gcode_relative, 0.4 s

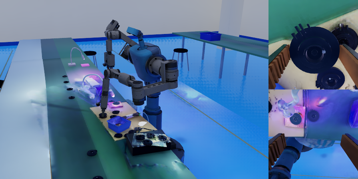R 315 -160 265, 1 1 -100, 7 -100 -1, 64. L 455 137 55, 14 1 -99, -27 -96 -5, 54. Base. Head 0 66. Camera 824 1732 827, -33 -88 -34, -93 36 0

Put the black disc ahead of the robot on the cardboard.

T1 G91 G1 X0.0 Y0.0 Z0.0 A0.0 B0.0 C0.0 S62.5
T2 G91 G1 X-91.3 Y-13.7 Z-9.3 A-1.1 B-0.1 C-10.6 S46.7
